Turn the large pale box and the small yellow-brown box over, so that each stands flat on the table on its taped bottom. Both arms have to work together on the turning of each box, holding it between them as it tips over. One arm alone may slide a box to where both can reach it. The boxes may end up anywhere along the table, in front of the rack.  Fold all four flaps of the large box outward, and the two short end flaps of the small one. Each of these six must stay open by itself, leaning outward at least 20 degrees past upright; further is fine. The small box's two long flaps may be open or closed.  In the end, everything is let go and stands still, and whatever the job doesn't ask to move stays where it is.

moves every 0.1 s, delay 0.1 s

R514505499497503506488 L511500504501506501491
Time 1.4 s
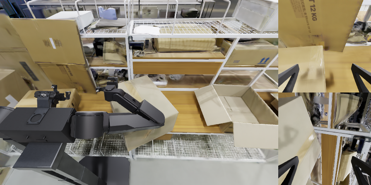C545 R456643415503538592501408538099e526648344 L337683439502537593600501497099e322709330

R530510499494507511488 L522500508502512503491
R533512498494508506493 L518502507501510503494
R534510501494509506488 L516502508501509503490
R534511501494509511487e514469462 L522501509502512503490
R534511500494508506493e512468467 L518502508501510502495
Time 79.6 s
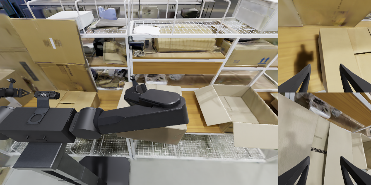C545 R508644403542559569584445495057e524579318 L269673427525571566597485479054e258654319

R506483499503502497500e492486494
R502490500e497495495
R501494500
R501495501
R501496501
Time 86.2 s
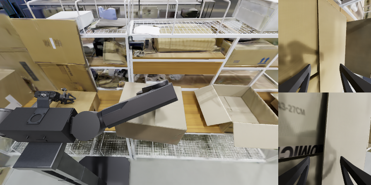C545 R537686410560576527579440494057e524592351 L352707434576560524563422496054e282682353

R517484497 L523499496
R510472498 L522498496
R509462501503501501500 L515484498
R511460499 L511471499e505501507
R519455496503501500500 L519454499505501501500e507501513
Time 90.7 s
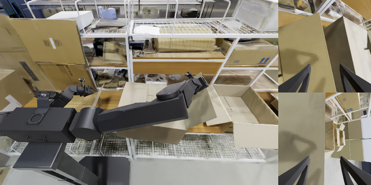C545 R605635397577547544556417491057e523578323 L408674427568558545572436474054e318683385

R496501502
R496501501
R497502500
R499502500
hold
hold
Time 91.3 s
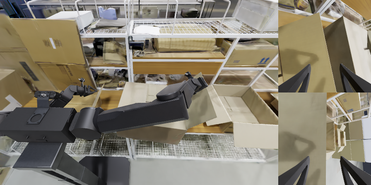C545 R604635397576548544557418491057e523578322 L408674427568558545572436474054e318683385

hold
L499499501501500500500e499501499
L498497504503500500500e500502498
L495493509506499500500e500504496
L492492512508497501500e501506494
L490493514509497501500e502509491
L490493515510497502500e504511489
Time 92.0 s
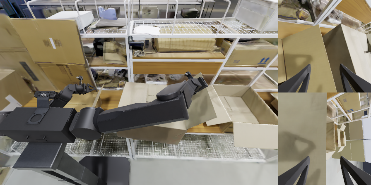C545 R604635397576548544557418491057e523578322 L405668432567551554573441466054e317685383

L485493519512495504500e505513487
L483495519512495506500e506514486
L480498520511494508500e508515485
L478500519511493511500e510516484
L474504518510492514500e510517482
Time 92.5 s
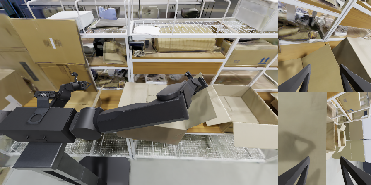C545 R604635397576548544557418491057e523578322 L394662441555543572583460460054e317689377

L471510516508492516500e510517480
L466516515506490518500e510517478
L462521513503489521500e510516478
L461526510500489523500e511516478
L458529507497488524500e511515478
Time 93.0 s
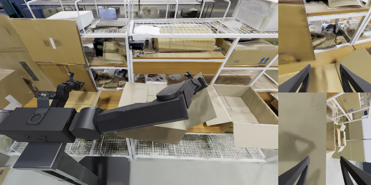C545 R604635397576548544557418491057e523578322 L372666449521543588596507474054e319697367

L455534503494487524500e511514477
L455536499491487524500e511514477
L454539494488487524500e511513477
L455538491487487522500e511511478
L456537487485487521500e511510479
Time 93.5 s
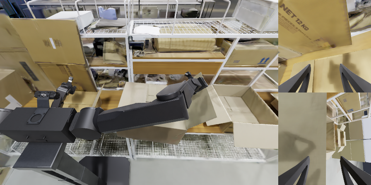C545 R604635397576548544557418491057e523578322 L348678449480550584587548492054e321702358

L460536484484488520500e511509481
L464532482485489517500e511508482
L469531481485490514500e510507483
L474527482486491511500e510506486
L481523484488493509500e509505489
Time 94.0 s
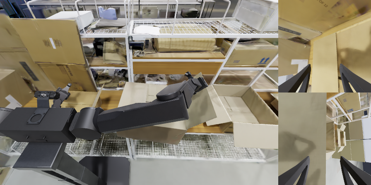C545 R604635397576548544557418491057e523578322 L324691441442552563563577494054e323706349

L489518488491495506500e508504491
L496515492493497503500e507503494
L502511497496499500500e507502497
L505510499
L506510499
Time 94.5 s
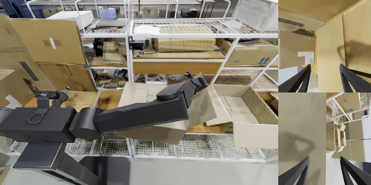C545 R604635397576548544557418491057e523578322 L319693438435552556558581492054e324706346

L506510499
L506509499
L506509499
L504507500
L501504500
hold
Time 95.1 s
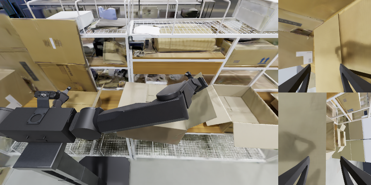C545 R604635397576548544557418491057e523578322 L320695437436554555559580490054e325707346

hold
R486508501500500506500
R473516502499500512500
R464519505499498513500
R462518506499497513500
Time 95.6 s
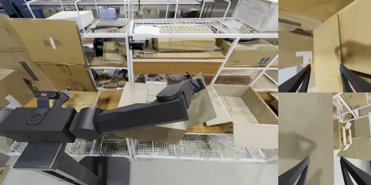C545 R598640397570557543566426489057e523578321 L321695437436554555559580490054e325707346

R462516505500497513500
R464514505500498512500
R463516504499498513500
R461517505499497514500
R463516505500497513500
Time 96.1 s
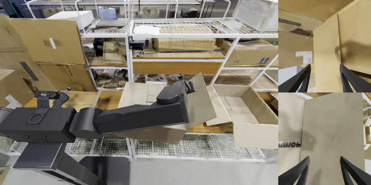C545 R582649399554572543582444489057e523578318 L321695437436554555559580490054e325707346

R463517505500498513500
R461518505500498515500
R464518507500497514500
R463519508500497514500
R461519508500498516500
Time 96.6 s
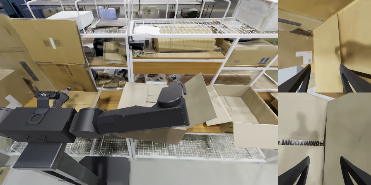C545 R568656400537582543593464489057e524579317 L321695437436554555559580490054e325707346

R464513509500497513500
R465512510501497514500
R461513511501498517500
R468512510501497513500
R466511511501497514500
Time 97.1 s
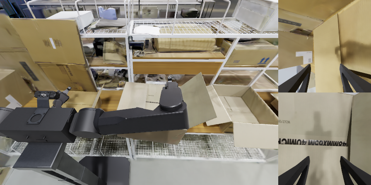C545 R555662404517588543598486489057e526584317 L321695437436554555559580490054e325707346

R463510511500498517500
R471507511501498512500
R471507511502498513500
R464507512501498517500
R473506511501498512500
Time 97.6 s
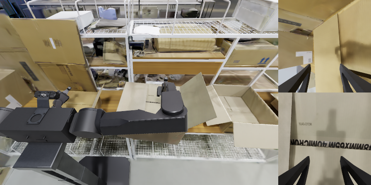C545 R539667408492590543599514490057e529593317 L321695437436554555559580490054e325707346

R473506512502499513500
R467505513501499517500
R475505511501499512500
R478505510502499511500
R479501509501499511500
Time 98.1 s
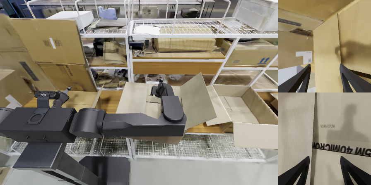C545 R527671412472586543593535491057e532604319 L321695437436554555559580490054e325707346

R478502512502500512500
R484503509502500509500
R489501506501500506500
R490498507501500506500
R487499508502499507500
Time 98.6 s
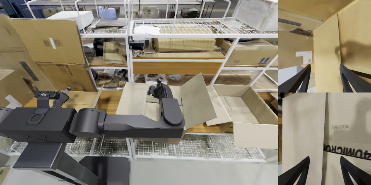C545 R520672416460581544588548492057e533611320 L321695437436554555559580490054e325707346

R488500507502500506500
R491500505501500505500
R491498505501500505500
R491499506501500505500
R491500505501500504500
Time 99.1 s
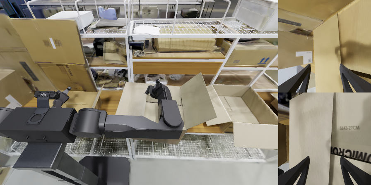C545 R516673417454577544583555491057e533616321 L321695437436554555559580490054e325707346

R493499505502500503500
R496498503
R497498503
R497498503
R497498503
R498497503
R498498502
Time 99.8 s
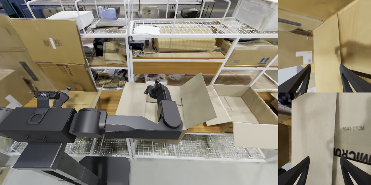C545 R515673418452576544582557492057e534618321 L321695437436554555559580490054e325707346

hold
hold
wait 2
R496514500 L498515500
R492528501 L496529501
R490534498 L496536498e514506483
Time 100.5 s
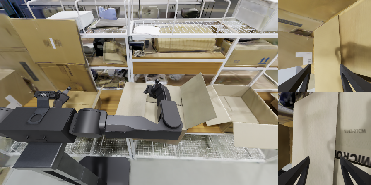C545 R514675420452574547582557493057e534620322 L320699438436553556559580492054e326707344

R494532495497499501500 L498528498e518506487
R500528494496499500500 L502521499499499497500
R497520496497501499500 L497506500
R489514497497501499500 L491496499
R482508495497499499500 L485492500
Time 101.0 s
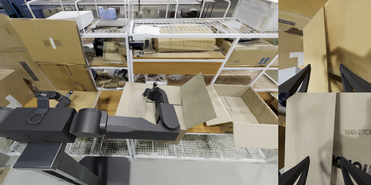C545 R512683421453574547581557491057e533626323 L319708437436555554559580489054e330709339

R475505496 L480493502e498500501
R481492497 L474492502e496499500
R488478497e501495496 L474491501502498501500
R490463500 L484480502
R486457500 L486468502
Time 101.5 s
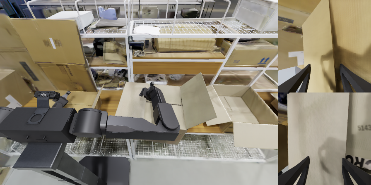C545 R506678421452576545581558489057e533626323 L313709437437557553560579486054e329709340

R477451499503497499500 L479453504505500502500
R469444501505497499500 L474444506507501501500e492495521
R463444501506497499500 L463438504512502501500e488494517
R459447500507496499500 L462438502516503497500
R453453500508496499500 L458445498516505498500
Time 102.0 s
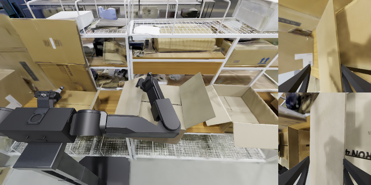C545 R495654423454574549581557490057e533625325 L304691439444556561563576488054e325707345

R449459502508496499500e496525525 L450448497518505499500
R451468501507495500500e494523528 L451460496512502500500
R454476501507495501500 L455470496506499501500
R462483499505497498500 L461475501505500501500
R473491498503496499500 L473482501503499501500
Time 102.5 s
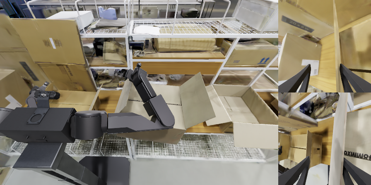C545 R478639426454569556582558497057e532632335 L287678439450548573566575496054e314704345

R470493499502495499500 L472489501501499500500
R469495501501498499500 L469492503501501498500
R457489501503495500500 L457491502500499498500
R470495498502495500500 L467491500
R472499499502496500500 L471496502499499498500
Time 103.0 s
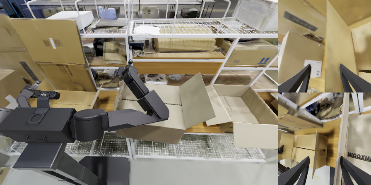C545 R462633427450566556581558503057e527636349 L272676440452549572569572497054e305700346

R469502500502498500500 L470502503499500496500
R456500500503495501500 L459502502499499495500
R470502498502495500500 L471499500499499497500
R473505499502496500500 L473504501498499497500
R471509501502498501500 L473509503497500495500
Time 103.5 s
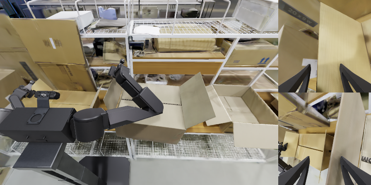C545 R450633429448563558580560506057e522639360 L262680441457555572574567494054e298696347

R458510500503495502500 L464514502496500494500
R471508497502495501500 L473505501498499497500
R476512497501496501500 L495486499
R475517500502498501500 L514468500
R464525498501496502500 L521455503504501501500
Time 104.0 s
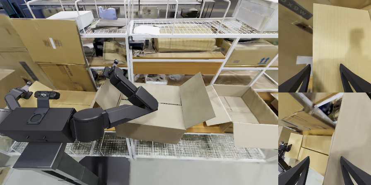C545 R438635432444557560577562513057e517643367 L254684441459563566578562490054e295694348

R473524495499496501500 L519464505505502501500
R506501492498497500500 L519460494505501502516
R535478492 L523453481503500501516
R536480498500503499500 L522445482505500502524
R521490504501505499500 L518449486506500503516e445471466
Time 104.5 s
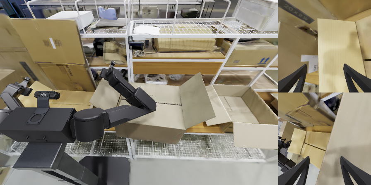C545 R438633430441556558576563517057e516646368 L265666435461563567580560490075e294691351

R503502501 L514461486503500504510
R501504499 L503476480495502513500
R501504499 L510476490500503506516e455456472
R501504499 L518481494500503502515e462457478
R501504499 L508480489497502508509
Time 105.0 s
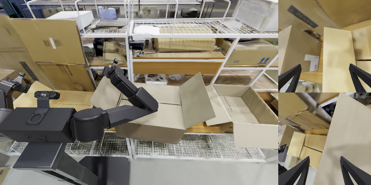C545 R439632430441556558576563516057e518644366 L270655430460562568580560493098e273676339

R501503500 L509480493500503504500
R500503500 L512487495500503502500e483473491
R500502500 L508489495500502504500e482471490
L508488495500503504500
L509491495499503502500
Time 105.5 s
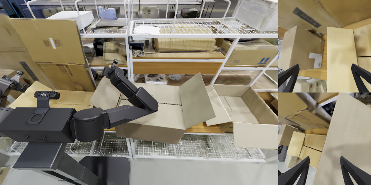C545 R439633430441556558576563516057e518644366 L271649428459560569579561494098e263663333

L509491496e487474493
L508488496500502502500e484466491
L505491495499502505500
L507496498500502503500
L506500499e495489497
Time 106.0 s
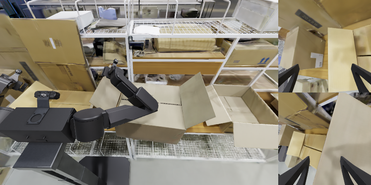C545 R439633430441556558576563516057e518644366 L272646426459559569578562494098e258655331

L506499499e495489498
L505498498498502503500
L505496499499502502500
L503497500
L501497500
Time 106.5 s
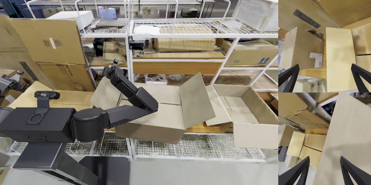C545 R439633430441556558576563516057e518644366 L273647426459560569578562492098e258653331

L501498500
hold
hold
hold
hold
hold
